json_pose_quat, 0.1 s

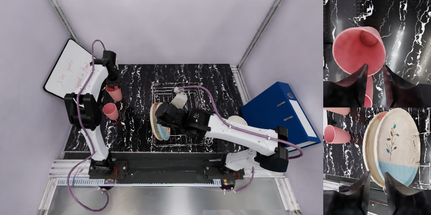R 188 21 242, 70 33 -64, -2 -88 -47, 26. L 448 299 145, 42 12 -90, 16 -99 -6, 26. Camera -120 11 854, 51 1 -86, 0 -100 -1
{"right": {"position": [0.188, 0.021, 0.242], "rotation": [0.220, -0.900, 0.098, -0.362], "gripper": 0.026}, "left": {"position": [0.448, 0.299, 0.145], "rotation": [0.044, -0.973, -0.070, -0.217], "gripper": 0.026}}

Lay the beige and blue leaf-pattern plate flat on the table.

{"right": {"gripper": 0.025}, "left": {"position": [0.449, 0.299, 0.170], "rotation": [0.040, -0.971, -0.073, -0.225], "gripper": 0.027}}
